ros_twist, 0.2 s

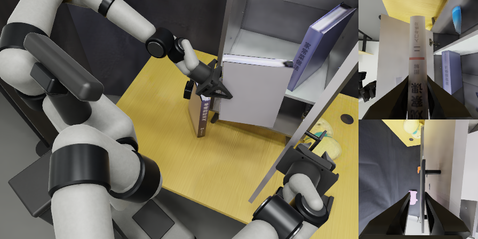R 308 -396 523, 94 6 -35, -7 100 0, 32. L 373 -121 444, 41 -75 -52, 87 49 -1, 30. Camera -106 -365 1064, 41 38 -83, 69 -73 1

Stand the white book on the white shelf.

right_twist: {linear: {x: 0.000, y: 0.000, z: 0.000}, angular: {x: 0.00, y: 0.00, z: 0.00}}
right_gripper: {position: 0.032}
left_twist: {linear: {x: -0.002, y: 0.000, z: 0.000}, angular: {x: 0.00, y: 0.00, z: 0.00}}
left_gripper: {position: 0.000}
